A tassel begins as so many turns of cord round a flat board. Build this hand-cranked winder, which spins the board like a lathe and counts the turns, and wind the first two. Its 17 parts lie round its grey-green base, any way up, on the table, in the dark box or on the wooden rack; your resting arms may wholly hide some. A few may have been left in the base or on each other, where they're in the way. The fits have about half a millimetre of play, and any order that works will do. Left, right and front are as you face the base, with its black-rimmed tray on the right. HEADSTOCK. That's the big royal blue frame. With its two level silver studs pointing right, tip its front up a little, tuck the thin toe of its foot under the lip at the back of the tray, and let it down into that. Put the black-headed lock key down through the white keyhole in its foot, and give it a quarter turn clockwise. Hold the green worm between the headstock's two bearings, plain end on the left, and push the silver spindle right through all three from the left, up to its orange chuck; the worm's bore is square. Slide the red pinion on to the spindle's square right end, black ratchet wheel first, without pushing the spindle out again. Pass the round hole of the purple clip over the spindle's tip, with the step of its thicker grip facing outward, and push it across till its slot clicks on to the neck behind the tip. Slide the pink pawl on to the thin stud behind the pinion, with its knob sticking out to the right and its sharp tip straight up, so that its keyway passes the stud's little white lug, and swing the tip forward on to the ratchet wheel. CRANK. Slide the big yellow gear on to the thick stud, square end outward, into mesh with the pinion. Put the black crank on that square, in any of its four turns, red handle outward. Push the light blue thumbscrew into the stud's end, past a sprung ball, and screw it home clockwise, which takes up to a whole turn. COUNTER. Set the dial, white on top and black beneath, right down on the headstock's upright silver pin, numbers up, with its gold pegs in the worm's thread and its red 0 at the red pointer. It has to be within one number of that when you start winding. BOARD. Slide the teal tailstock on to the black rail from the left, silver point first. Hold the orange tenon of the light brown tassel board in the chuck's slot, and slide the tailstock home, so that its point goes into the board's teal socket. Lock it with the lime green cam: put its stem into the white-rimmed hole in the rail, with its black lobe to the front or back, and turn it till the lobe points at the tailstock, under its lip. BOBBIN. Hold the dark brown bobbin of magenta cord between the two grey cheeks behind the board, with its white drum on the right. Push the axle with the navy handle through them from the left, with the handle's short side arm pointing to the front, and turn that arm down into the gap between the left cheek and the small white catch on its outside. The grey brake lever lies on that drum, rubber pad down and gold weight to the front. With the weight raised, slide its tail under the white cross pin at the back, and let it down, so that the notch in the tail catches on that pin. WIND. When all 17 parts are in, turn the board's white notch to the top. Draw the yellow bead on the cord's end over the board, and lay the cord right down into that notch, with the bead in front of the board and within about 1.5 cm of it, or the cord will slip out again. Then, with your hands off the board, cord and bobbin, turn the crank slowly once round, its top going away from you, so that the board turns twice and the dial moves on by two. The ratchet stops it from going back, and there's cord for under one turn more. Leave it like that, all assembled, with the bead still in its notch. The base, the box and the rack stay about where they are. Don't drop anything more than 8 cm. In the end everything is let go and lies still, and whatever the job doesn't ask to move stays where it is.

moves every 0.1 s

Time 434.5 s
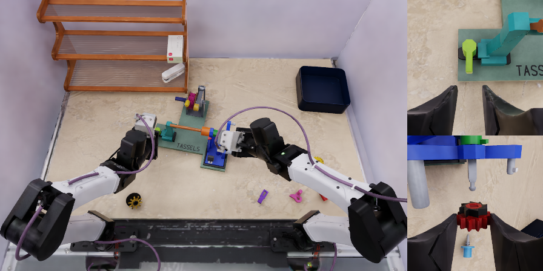C561 R540718364461568562516438577038 L461726367519551584598499479031

hold
R497500500
R495500501
R494500501499500500490
R491500502
R490499503499500501490
R491498503
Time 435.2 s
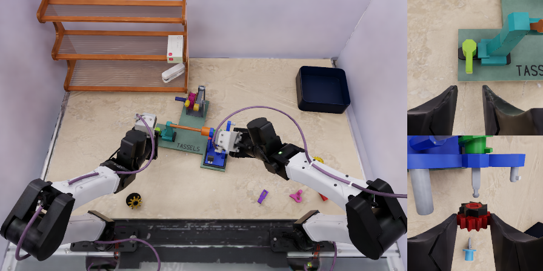C561 R538719364460569561515440578038 L461726367519551584598499479031

R494498503
R497498503
R498497503
R498497503
R498498503
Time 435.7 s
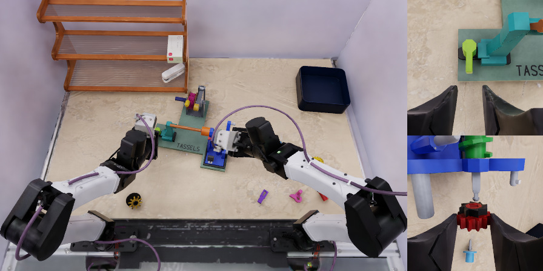C561 R537719364460569561516440578038 L461726367519551584598499479031

R499498502
hold
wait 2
R498499500
R497500501
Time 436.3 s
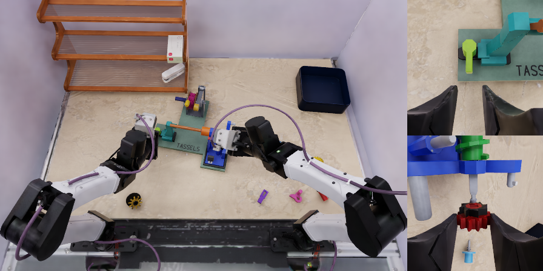C561 R536719365460568561516439578038 L461726367519551584598499479031

R496500501
R496501501
R496501501
R496500501
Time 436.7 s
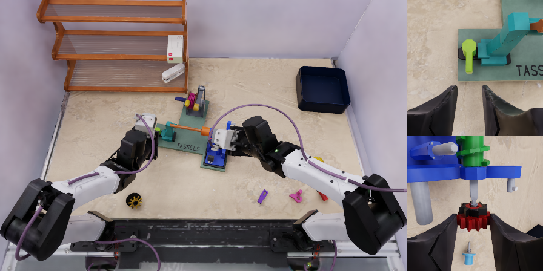C561 R535719365460568561516440578038 L461726367519551584598499479031

R497500501
hold
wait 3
R499500501
R497500501
